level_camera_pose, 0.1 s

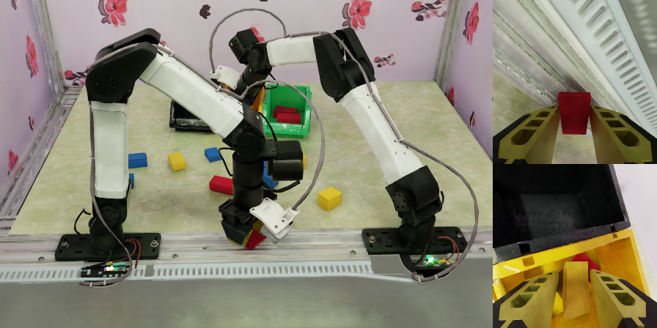R -31 695 1335, -35 82 46, 36 -34 87, 42. L 2 731 844, 0 100 1, -65 1 -76, 37. Camera 748, 0 55 83, 100 0 0
R492674584465582546536466587042 L500683461500600501435501424037

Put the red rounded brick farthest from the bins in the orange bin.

R493662583464580547537466586042 L501683461500600501435501424020
